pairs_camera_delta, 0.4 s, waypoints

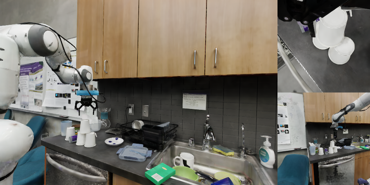R -367 161 944, 1 100 -2, 94 0 35, 88. Camera 400, 2 -100 -1

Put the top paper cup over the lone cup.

position x=-26 y=-3 z=+49 rotation rx=+1.9 ry=-6.2 rz=+2.1
